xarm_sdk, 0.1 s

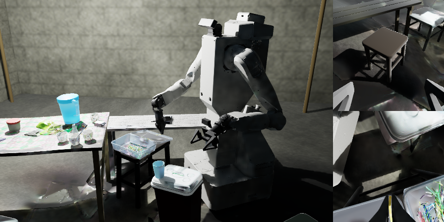R 411 -93 515, -3 42 -91, 95 29 10, 4. L 395 452 678, 88 27 -38, 30 -96 0, 89. Camera 979 1657 1347, -30 -89 -34, -95 32 0
right.set_servo_cartesian([411.4, -93.3, 514.8, 173.7, -24.2, 109.4])
right.set_gripper_position(39)
left.set_servo_cartesian([394.8, 451.5, 678.0, 179.5, -67.6, 17.7])
left.set_gripper_position(841)

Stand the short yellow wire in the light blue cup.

right.set_servo_cartesian([425.4, -68.0, 522.3, 174.2, -27.4, 108.0])
right.set_gripper_position(7)
left.set_servo_cartesian([394.9, 451.4, 677.9, 179.5, -67.5, 17.7])
